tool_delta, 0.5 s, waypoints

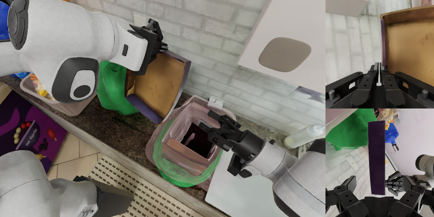R 134 410 222, -76 -1 65, -56 -50 -66, 85. L -1 296 400, 60 54 58, -35 84 -42, 3. Camera 793, 0 85 53, 100 -1 0

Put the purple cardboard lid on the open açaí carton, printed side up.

R520494585499498499500 L500500500500500500497
